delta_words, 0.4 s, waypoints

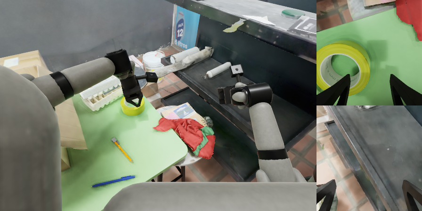R 318 460 512, 14 65 75, 98 -21 0, 89. L -96 464 476, 17 98 4, 29 -1 -96, 54. Base. Camera 561, -1 72 69, 100 1 0

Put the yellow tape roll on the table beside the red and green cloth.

R tipaway 0 L right 0 open 1 B507503497
